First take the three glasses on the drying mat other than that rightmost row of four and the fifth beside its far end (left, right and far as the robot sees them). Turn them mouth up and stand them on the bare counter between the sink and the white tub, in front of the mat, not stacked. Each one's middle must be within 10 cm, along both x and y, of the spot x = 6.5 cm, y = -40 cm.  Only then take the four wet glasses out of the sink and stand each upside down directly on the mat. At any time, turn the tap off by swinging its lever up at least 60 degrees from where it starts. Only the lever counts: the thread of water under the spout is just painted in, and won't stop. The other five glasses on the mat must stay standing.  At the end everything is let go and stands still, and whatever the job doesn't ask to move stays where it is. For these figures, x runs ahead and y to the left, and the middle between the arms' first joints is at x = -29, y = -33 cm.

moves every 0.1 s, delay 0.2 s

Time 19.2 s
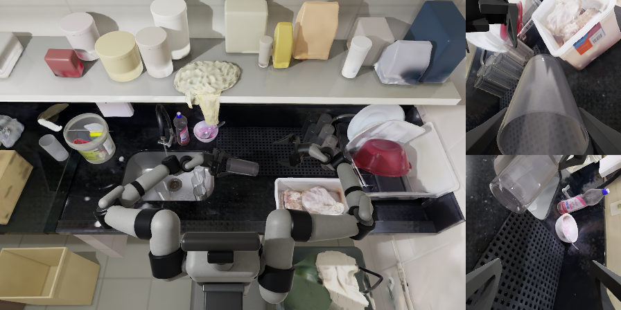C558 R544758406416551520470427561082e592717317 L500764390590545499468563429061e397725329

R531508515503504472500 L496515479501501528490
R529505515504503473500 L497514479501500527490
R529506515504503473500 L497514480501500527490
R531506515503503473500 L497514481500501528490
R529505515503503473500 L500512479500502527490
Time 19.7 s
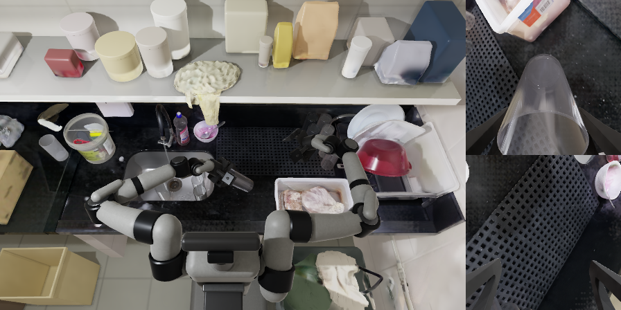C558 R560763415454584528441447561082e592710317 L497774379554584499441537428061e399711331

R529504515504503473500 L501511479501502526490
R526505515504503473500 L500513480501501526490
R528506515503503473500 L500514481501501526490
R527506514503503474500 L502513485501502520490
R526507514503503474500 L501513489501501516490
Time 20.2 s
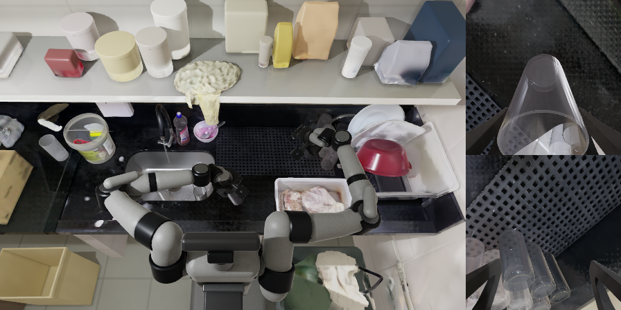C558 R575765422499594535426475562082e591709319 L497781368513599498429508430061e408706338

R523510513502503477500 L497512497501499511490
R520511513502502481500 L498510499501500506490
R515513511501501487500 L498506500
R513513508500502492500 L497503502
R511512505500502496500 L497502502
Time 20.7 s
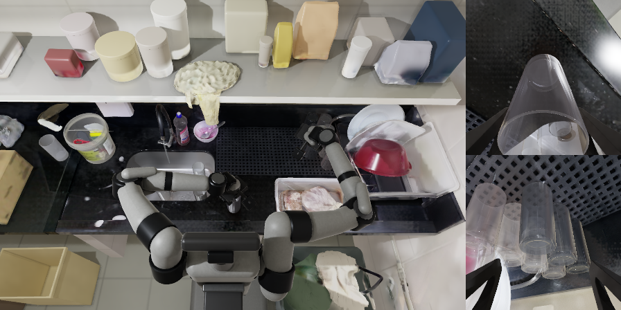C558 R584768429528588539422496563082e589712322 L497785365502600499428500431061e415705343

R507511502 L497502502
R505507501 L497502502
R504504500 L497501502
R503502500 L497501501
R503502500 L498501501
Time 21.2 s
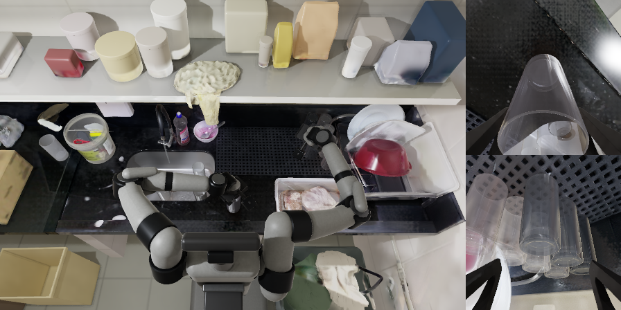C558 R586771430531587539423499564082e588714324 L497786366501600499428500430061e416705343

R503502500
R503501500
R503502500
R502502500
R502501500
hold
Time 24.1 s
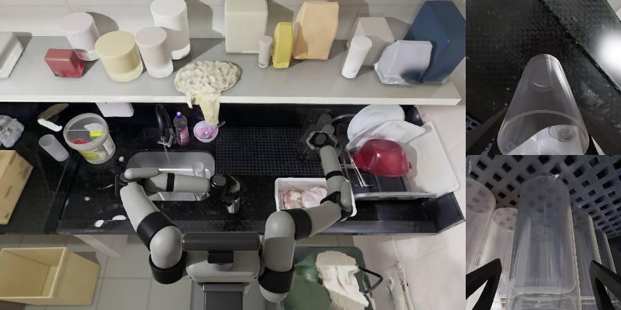C558 R594790437532587539424499565069e580725333 L497790366500600500429500430062e417707344

R500501499500500499460 L500499500500500500505
R500499500500500500460
R500498501500500500460
hold
R498496497 L500493499
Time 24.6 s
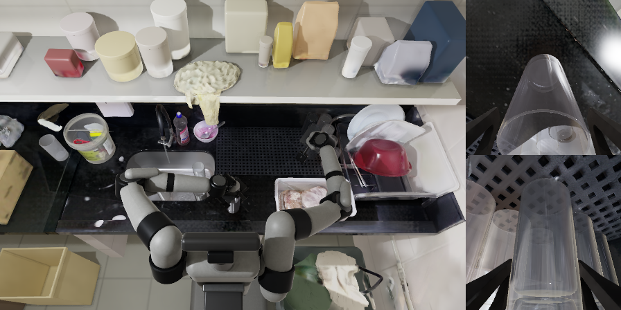C558 R594790437532587538424500565058e581725332 L496790366501600500429500430081e416706343

R496491495 L500487499
R487484491500500505490 L499476501500500498500
R480478489501501510490 L497469504500500496500
R472473486502501516490 L494468510499500489500
R467474482501501520490 L493471512499499484500
R463479480500501523490 L490481518499498478500
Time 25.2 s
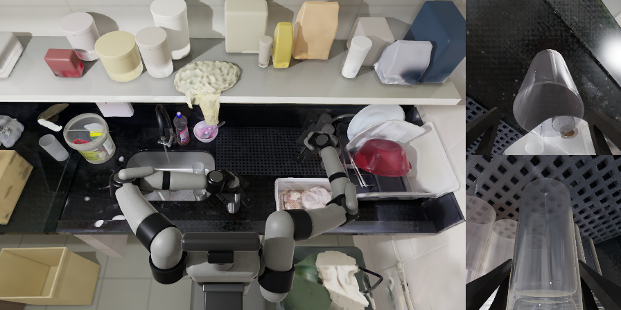C558 R585784432520590538424490564058e585722327 L497778368508600500428506431081e411704340

R461481481500501525490 L490489518499499475500
R458482481500500526490 L489492519498498473500
R456481482501500527490 L489491520498498472500
R456480482501501527490 L488492522498498472500
R456480482501501527490 L488493522498498473500
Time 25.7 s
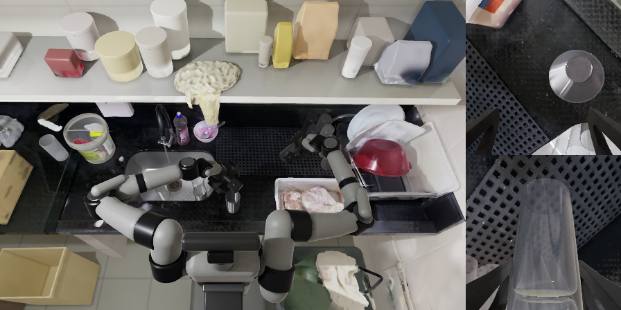C558 R564775421480591537436459565058e591715319 L495768378551586500437537432081e397707329

R457480482501501527490 L490492521498498473500
R456480482501501528490 L491490521499499472500
R456480482501501528490 L490491521499499472500
R456480482501500528490 L491491522498499472500
R455479482501500528490 L495489521498499471500
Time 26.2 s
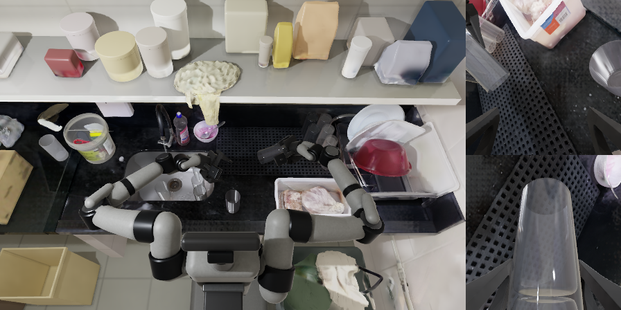C558 R541766412441571538462434565058e594712312 L490763389585552499462561431081e394718325

R454479481501500528490 L496487521499499471500
R459480483501500525490 L496489518499500474500
R465482485500500522490 L497491516499500477500
R476486491500500516490 L499494510499501484500
R482487494501500511490 L500496507499500490500
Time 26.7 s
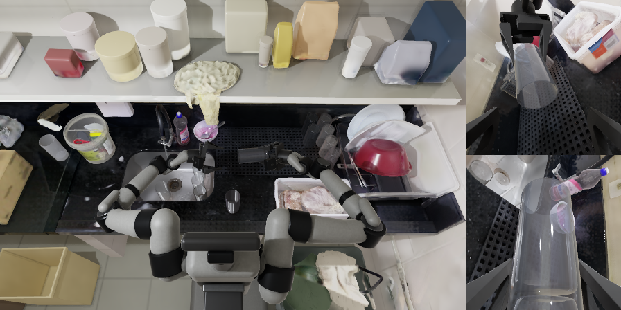C558 R520759403417540538494425566058e595713310 L486756400600507500495571429081e398734328

R491490498501500506490 L500498503500500495500
R494492499501500504490 L500498501
R498494501
R498494501
R498494501
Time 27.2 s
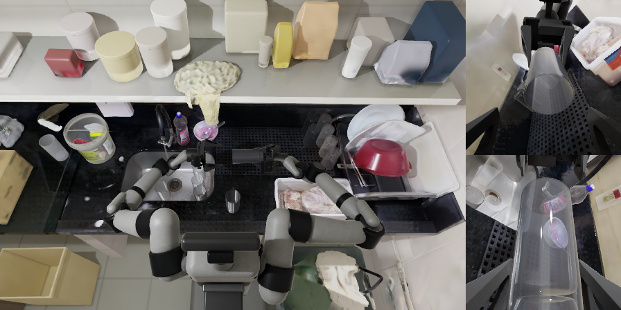C558 R518758402415535538498425566058e595714310 L487756401600500500500571429081e401739329

R498494501
R498495501
R498496500
R499497500
R499498500
hold
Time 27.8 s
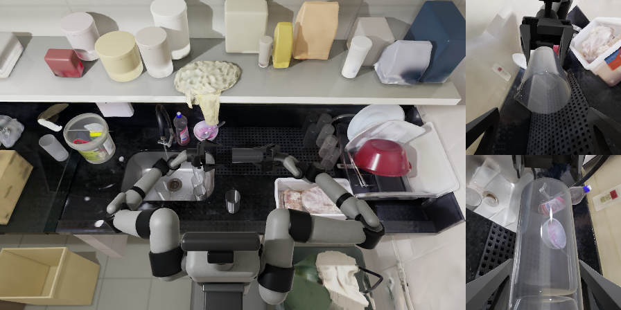C558 R517757402414533539500424565058e595714310 L487756401600500500500571429081e401739329

hold
L505500501
L510501501
L520502501
L528503501
L533501500
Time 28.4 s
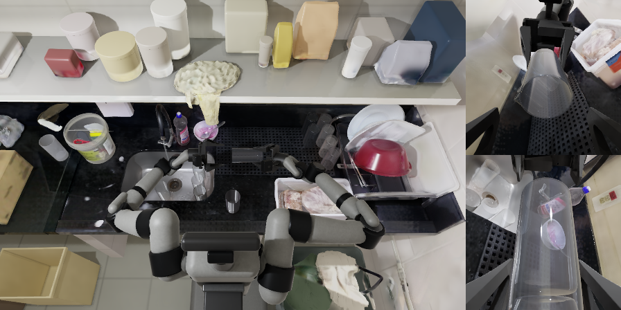C558 R517757402414533539500424565058e595714310 L490756401600500500500571429081e403741330

L534500498
L525500499
L518499499
L509500500
L504500499
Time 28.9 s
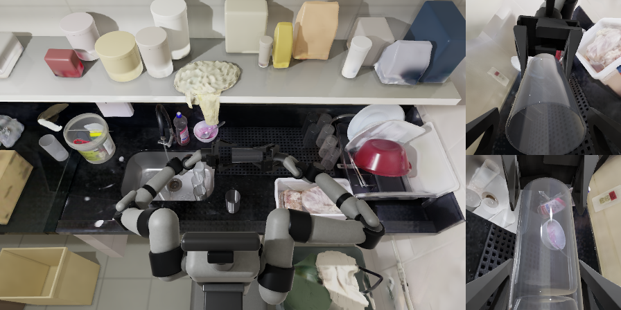C558 R517756402414533539500424565058e595714310 L502756401600499500500570429081e407744333

L501501500
hold
L501501500500500501460
L501501500500500501460
L501501500500500501460
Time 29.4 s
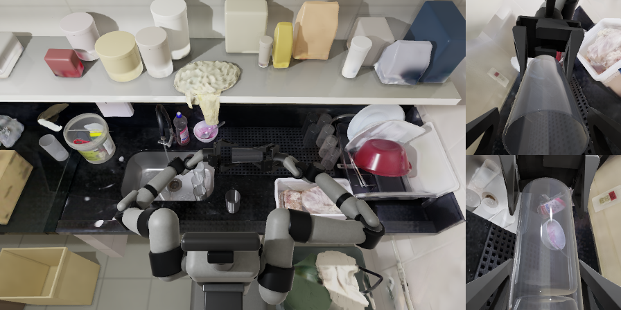C558 R517756402414533539500424565058e595714310 L503756401600499500500570429066e407744333

L500500501500500500460
L500501500500500500460
L500500500500500500460
hold
hold
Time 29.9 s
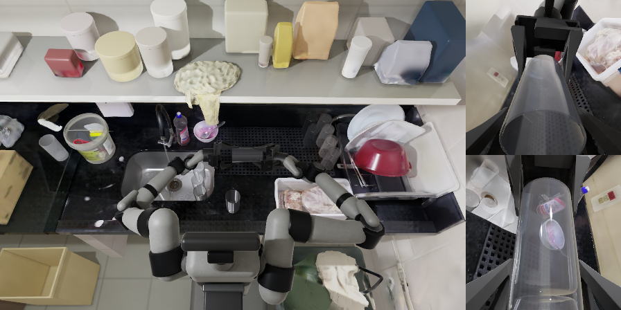C558 R517756402414533539500424565058e595714310 L503756401600499499500570429062e407744333

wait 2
R500501500500499500520
R500500500500500500520
R500500500500500500519
R502502500 L499497501
R502503500 L499497502
R502502500 L499497502
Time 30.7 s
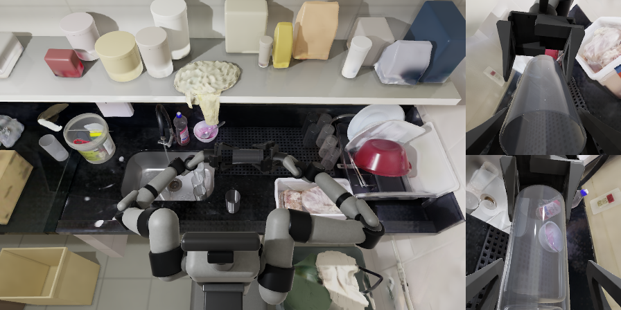C558 R516755402413532539500423564077e595714310 L504757401600501499499570428062e407744333

R502502500 L500497501
R507500498 L500498500
R512497495 L498499500
R523493492500500499500 L496500498500500502490
R531490490500500498500 L494502496500500505490
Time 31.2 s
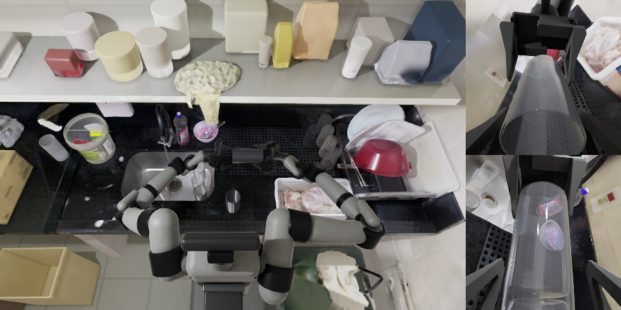C558 R519755401414533539500424565077e595712309 L503756401600500499499571429062e407743333

R537493494501502492500 L496506491499500512490
R540496501502504487500 L500508487500500517490
R535502510503504480500 L506509482501500523490
R530507516503504475500 L508511480501500527490
R527510521503505473500 L510510478501500529490
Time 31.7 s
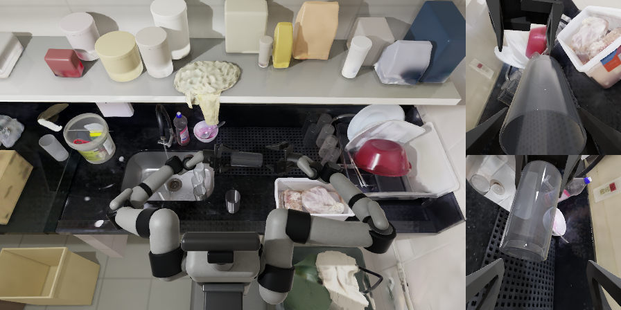C558 R534753399421545541490424564077e595702304 L504760396598522499484568428062e402735332

R524510521503505472500 L510511479501500529490
R521510521503504472500 L510511478501501529490
R520508521504504473500 L510512478501501529490
R520509522503504473500 L511510478501501529490
R520510521503504473500 L514509477501502529490
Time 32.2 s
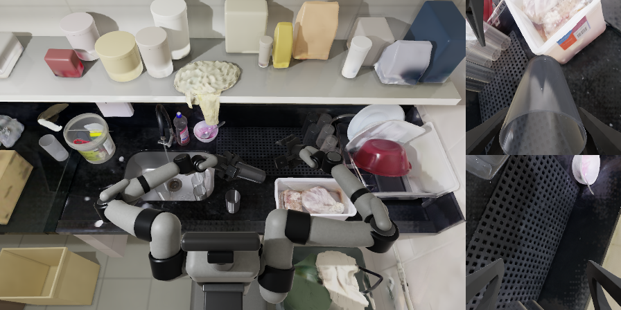C558 R547759410455574550460433563077e595699305 L509767385575566499454551428062e402719334

R519508522504504474500 L515507477502503528490
R519509521503504474500 L515507478502502528490
R519509522503505473500 L515508477501502528490
R518507523504505473500 L516508476501502528490
R517508522503504474500 L513513481501502525490
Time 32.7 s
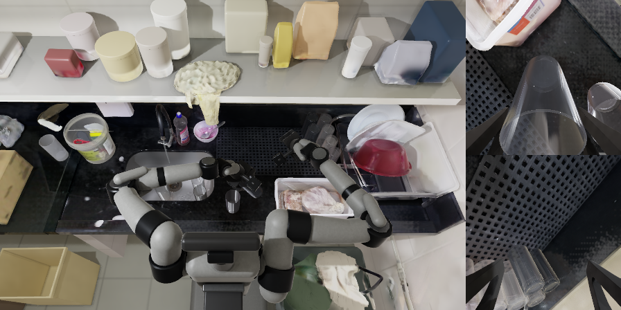C558 R560764420499583555437456565077e594706310 L514773373534594498434522428062e415709343

R518511521502504474500 L510517486502501523490
R522511522503506474500 L507522490502500516490
R522510522503506474500 L505523493501500511490
R519511521503505477500 L501521498500500506490
R518511520502504480500 L498517502
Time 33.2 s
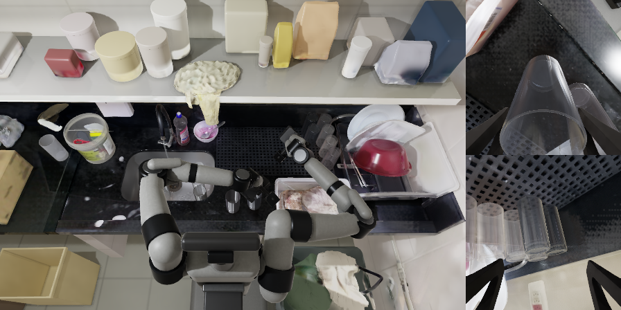C558 R571768432544568558429487569077e589719320 L520783365501600499428500431062e435704352

R515512516501502486500 L497509501
R513511514500501491500 L497505501
R509508510500500495500 L498502502
R505506507 L499501503
R500503504 L499501503
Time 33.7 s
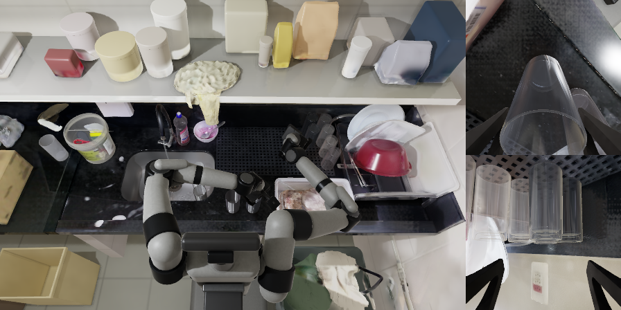C558 R578773438558558557430500572077e585726326 L519786365500600498428498430062e438706352

R501502502 L499501503
L499501502
L498501501
hold
hold
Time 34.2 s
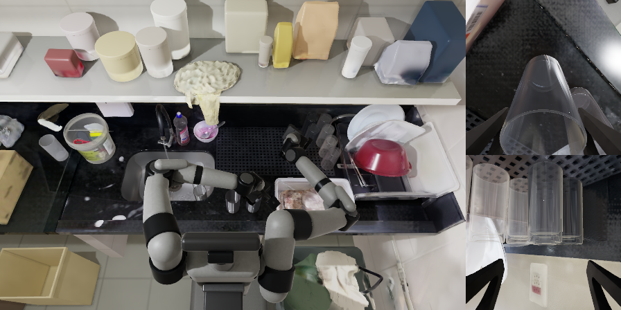C558 R578774439558558558430500571077e584727327 L519786366500600499428499430062e438706352

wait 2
R502500502 L500501500
R504499503500499500500 L500502500
R506500506500498500500 L500504500
R509500508501497500500 L500506501
R512503510 L500507501
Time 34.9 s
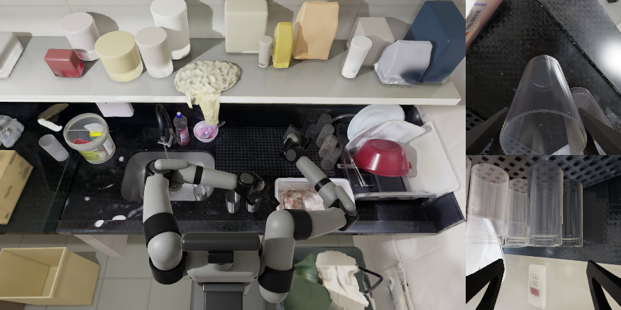C558 R580775440556558559428500569077e584727327 L519787366499600499429499430062e438706352

R510507510 L501506499
R510510512 L502504499
R509512513 L502503499
R512514515 L501502499
R513515516
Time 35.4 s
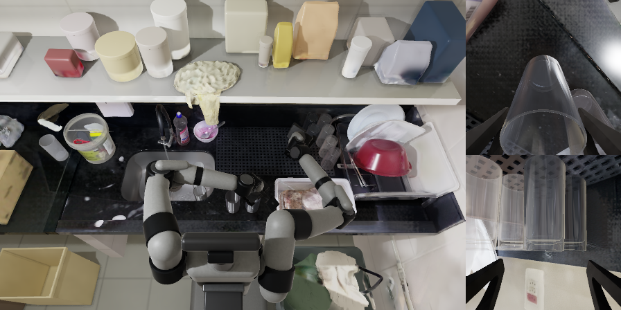C558 R585778445556557560427500568077e581729330 L519789366500600500429499430062e438707352

R512514516
R511512517
R509510516
R508508514
R503505510
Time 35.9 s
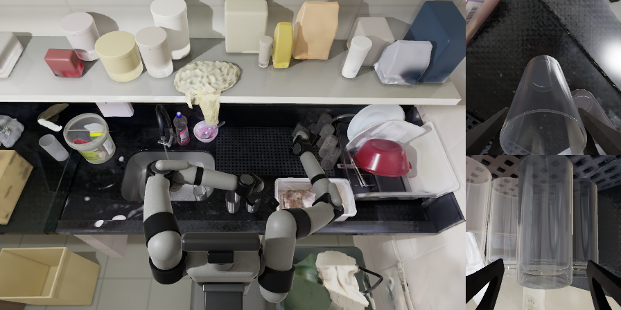C558 R593787453556557560427500569077e575733336 L519789366500600500429500430062e439707352

R502503507
R500500504
R500498502
R500497501
R500497501
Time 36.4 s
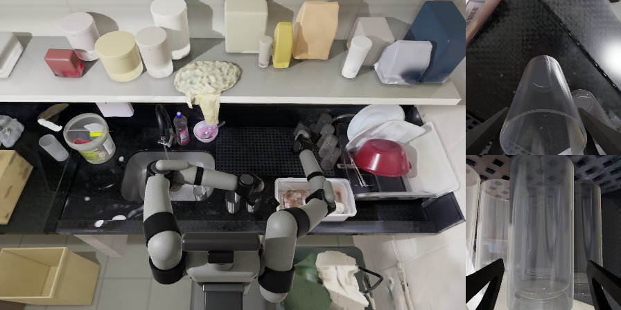C558 R594788455556557560427500568077e571734339 L519789366500600500429500430062e439707352

R500498501
R500498501
R500498501
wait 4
R500500500500500500460 L500501500500500500521
R500500500499500500460 L500501500500500500521
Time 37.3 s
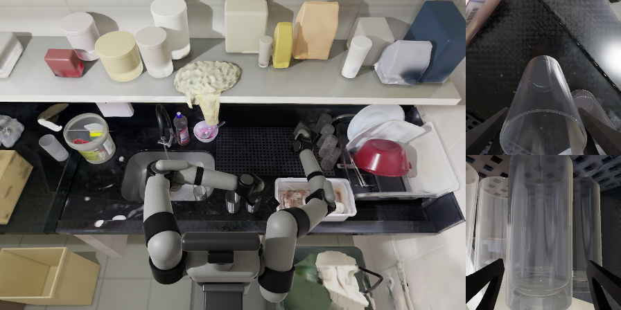C558 R594788455556557560427500568077e571734339 L519789366500600500429500430062e439708353

R500500500499500500460 L500501500500500500520
R500500499500501500460 L500498500500500500505
R501500499500501500460 L501498500
R501501499500501500460
hold
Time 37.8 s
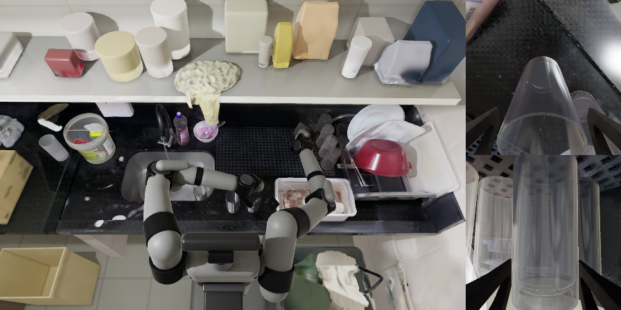C558 R594788456556557560427500568058e571734339 L519789366500600499429499430081e438708352

R497497496 L500492500
R494494493500500501490 L500486500
R485488487499501505490 L498475502500500497500
R480483482497504507490 L494470503500500495500
R472478479495506512490 L487470510500499490500
R468477477494507516490 L483472514499499485500
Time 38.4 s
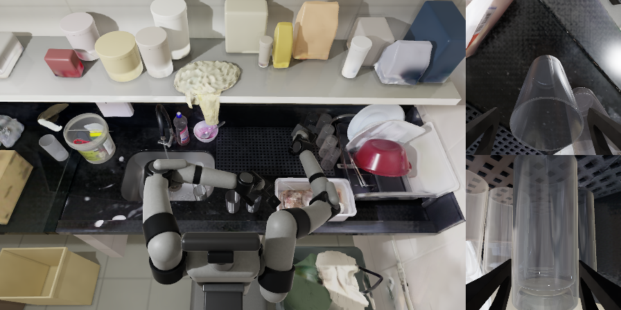C558 R588786450554563555429499571058e575732335 L520781367505600500428504430081e433706351

R466478475493509520490 L477479520499498478500
R466478475493510521490 L474488522499498475500
R465480475492510521490 L471493522498497474500
R463482475491510522490 L472493521498498473500
R463482475491510522490 L473492521498498472500
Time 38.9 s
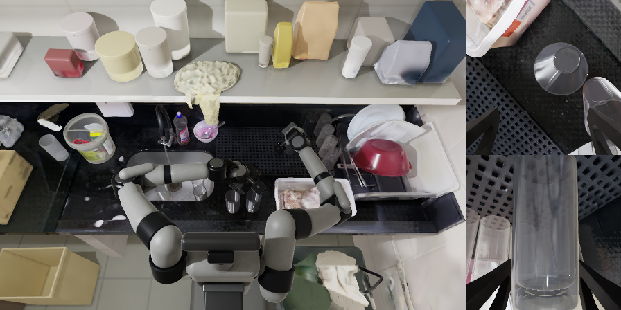C558 R570778437535586537444488582058e581728331 L512770376542591500434530431081e412708341

R463481475492510522490 L473493521498498473500
R463481475492510522490e506482496 L472494522498498473500
R462482475491510522490e506478496 L472493523498498473500
R464479476491510521490 L473493522497498473500
R462475478493510521490 L475493522498498473500
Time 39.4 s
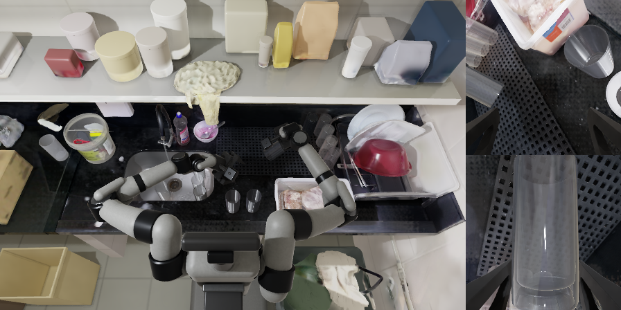C558 R549771421499599514469486594058e584724329 L501762388583555499459560431081e397719330

R462478476492509522490e506486494 L476492521498499472500
R462483474491509522490e506485493 L476491521498499472500
R464482476492511521490 L482491518498500475500
R462478477493510521490 L485493515499500479500
R466482480493509519490 L491495510499501485500
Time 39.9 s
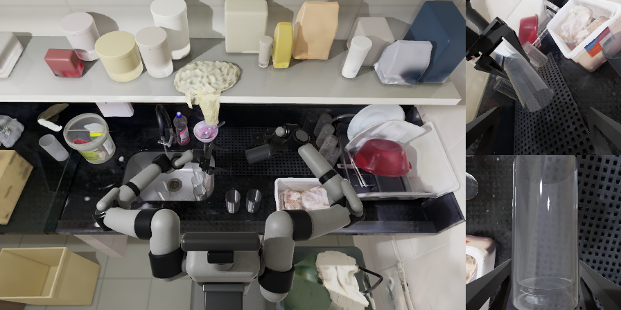C558 R531762409466594502488494599058e586719326 L489756398599516500489570430081e397731328

R472489482493508516490e504499494 L494497507499501490500
R480494488496506512490e504497495 L498499502500501495500
R488495492498504507490
R494495497500502503490
R498496500
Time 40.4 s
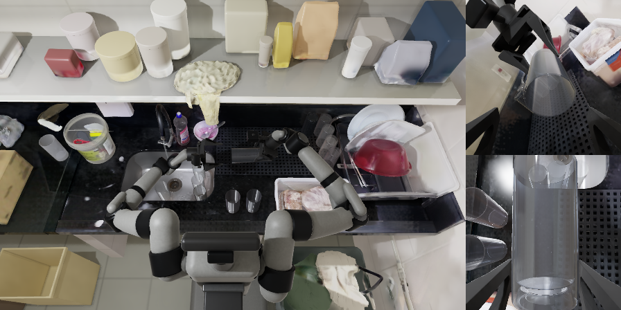C558 R518757401443582497500503600058e588719324 L487754401600500499499571429081e401739330

R499497502
R499497502
R499497502
R499497502
R499498501
hold
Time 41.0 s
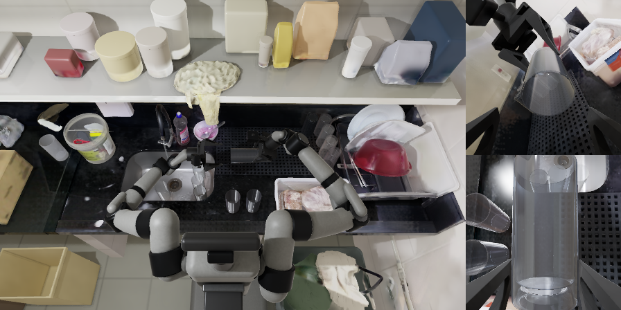C558 R518756401443582498501503600058e589719323 L487755401600500499499571429081e401739330

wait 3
L504500500
L509501500
L520502499
L528503499
L533501498
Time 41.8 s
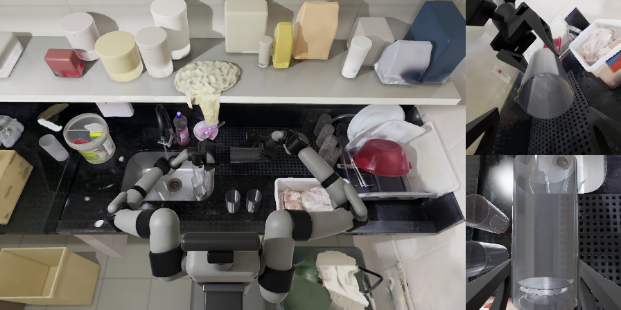C558 R518756401443582499501502600058e589719323 L489755402600500499500571429081e403740330

L533500498
L525499498
L518499498
L509499499
L505500499
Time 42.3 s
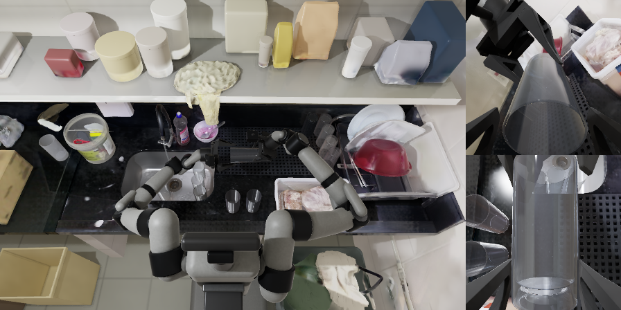C558 R518756401443582499501502600058e589719323 L502755401600500499500571429081e406743333

L502500500
L502499500
hold
hold
hold
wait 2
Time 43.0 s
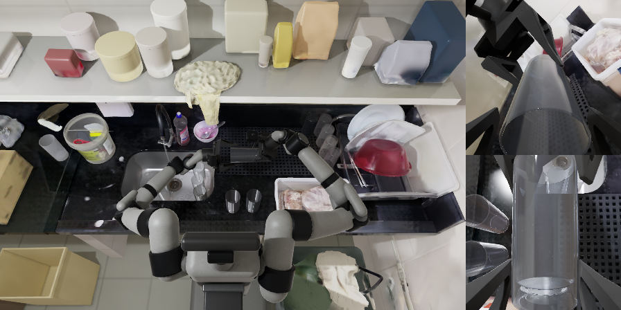C558 R518756401443582499501502600058e589719323 L502755401600499499500570429081e407743333

L500500500500500500460
L500500500500500500460
L500500500500500500460
L500500500500500500460
L500500500500500500460
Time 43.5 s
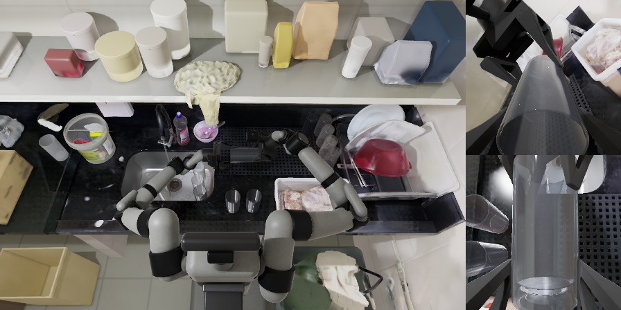C558 R518756401443582499501502600058e589719323 L503756401600499499500570429062e407743333

L500500500500500500460
hold
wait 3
R500500500499500500526
R500500500499500500526
R501500500500500500523
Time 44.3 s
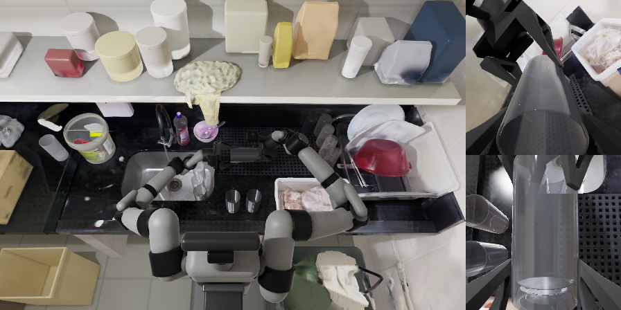C558 R518756402443582499501502600068e589719323 L503756401600500499500570429062e407743333

R500501499499500500505 L499498501
L499498501
L499498501
L499498501
R504496500 L498499501
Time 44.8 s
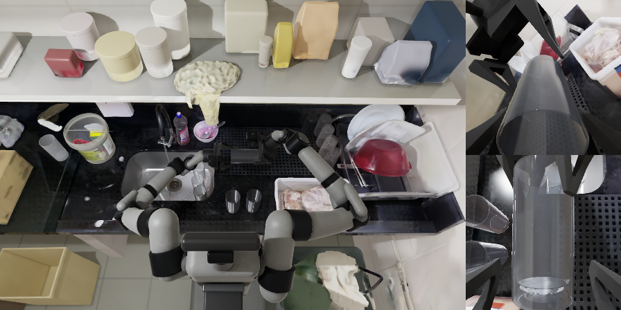C558 R518755401443582499501502600082e589718323 L503757401600500499499570429062e407743333

R507491500 L498499500
R515479501 L496501499500500502490
R523469502 L494503498501501504490
R530459504 L496508495503503511490
R533455503 L500512492505504516490
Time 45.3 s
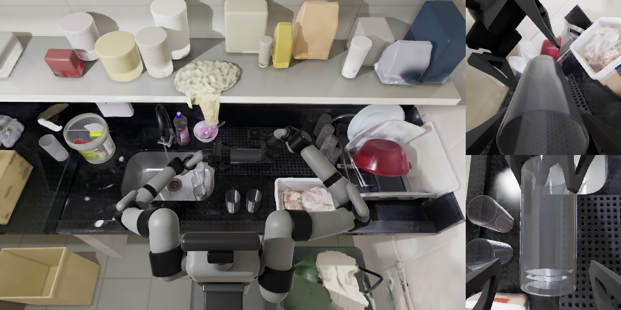C558 R523747401442582497500503600082e590713321 L501757401600504499497571430062e406741333

R531458503e504468488 L506516488508506521490
R528464502e502469489 L509519487508507524490
R520475501 L511521486508508526490
R514482501 L511519487509507526490
R506491500 L510517488509507526490
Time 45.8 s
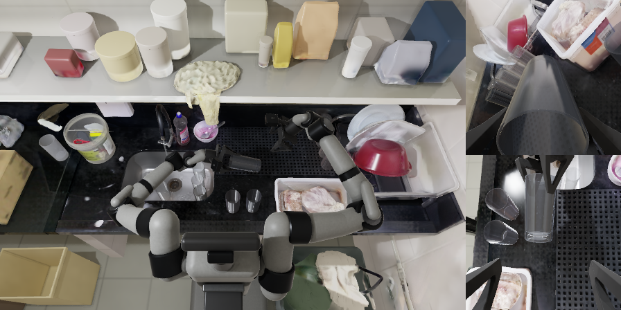C558 R535730402443582499501503600082e591704318 L504766396593537492466572439062e404734335

R502496501 L508515489509508526490
Re499490497 L506513491508509526490
Re498488496 L506510492508509526490
R502498502 L506507493509510525490
R503496504 L504507494509510525490
